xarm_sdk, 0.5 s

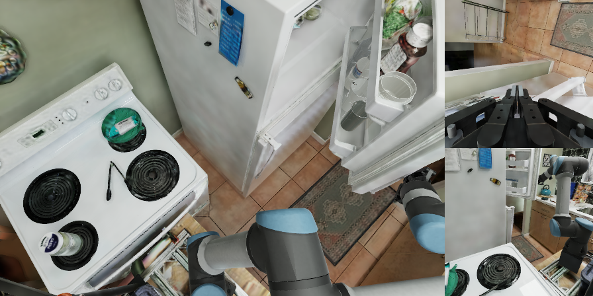R 605 -336 390, 76 -7 -64, -64 6 -76, 1. Camera 139 33 1099, 34 20 -92, 50 -86 0
arm.set_servo_cartesian([605.4, -336.0, 389.8, -130.1, 0.1, -95.2])
arm.set_gripper_position(14)

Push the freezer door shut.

arm.set_servo_cartesian([597.3, -307.5, 392.4, -130.4, -0.2, -92.9])
arm.set_gripper_position(0)
